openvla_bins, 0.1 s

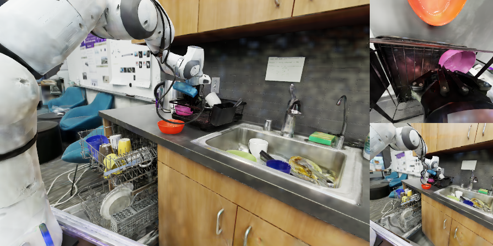R 39 -83 1039, -4 80 60, -76 -41 50, 6. Camera 296, 3 -96 -27

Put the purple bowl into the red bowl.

128 129 128 128 128 128 0
